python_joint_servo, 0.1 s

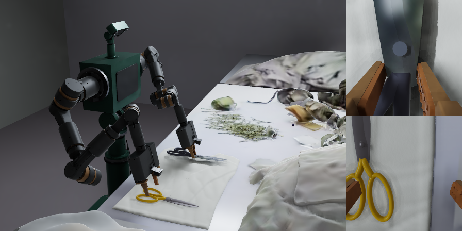R joints 143 -56 69 98 46 -120 -153, 458 -569 97, 26 -1 -97, -3 -100 0, 72. L joints -134 -136 155 -42 -5 90 -76, 485 -130 32, 35 -4 -94, 4 -100 6, 23. Camera 947 -1675 815, -32 88 -34, 94 34 0
right.servo_j([2.497, -0.975, 1.204, 1.708, 0.809, -2.102, -2.678])
right.gripper.move(0.072)
left.servo_j([-2.334, -2.377, 2.707, -0.726, -0.093, 1.567, -1.334])
left.gripper.move(0.023)

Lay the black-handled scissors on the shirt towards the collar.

right.servo_j([2.501, -0.979, 1.203, 1.702, 0.814, -2.105, -2.678])
left.servo_j([-2.327, -2.381, 2.698, -0.717, -0.087, 1.562, -1.329])
left.gripper.move(0.000)
